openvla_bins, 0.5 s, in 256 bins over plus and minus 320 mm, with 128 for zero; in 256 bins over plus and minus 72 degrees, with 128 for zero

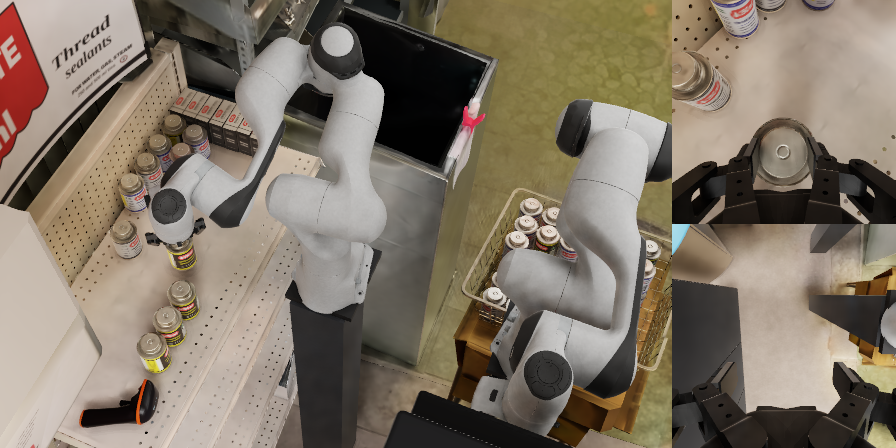R 306 396 1485, 0 55 84, 39 -77 50, 85. L -369 31 1946, -13 20 97, 94 -27 19, 40. Camera 1762, 0 -56 -83

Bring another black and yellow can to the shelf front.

128 128 128 128 128 128 255 138 141 122 128 142 149 77
